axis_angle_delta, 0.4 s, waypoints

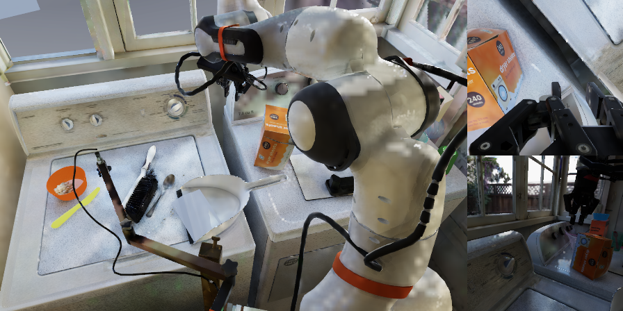R 594 346 260, 10 3 -99, 29 96 6, 30. Camera -222 207 869, 67 11 -73, 17 -98 2

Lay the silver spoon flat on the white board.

position: -15.8 13.3 -2.5; rotation: -0.52 -0.35 0.78 5.3; gripper: 3.0
